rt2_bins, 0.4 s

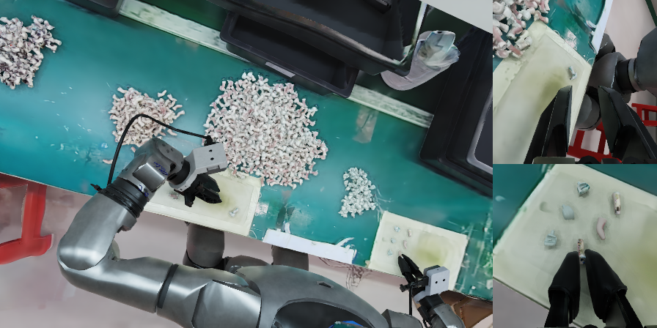R 84 -366 11, 64 32 -70, 44 -90 0, 6. L 123 154 87, -23 -79 -56, -68 -28 68, 23. Camera 162 241 735, 6 -20 -98, 27 -94 20

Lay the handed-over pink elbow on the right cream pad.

0 127 128 128 129 128 129 252 128 128 128 128 128 128 182
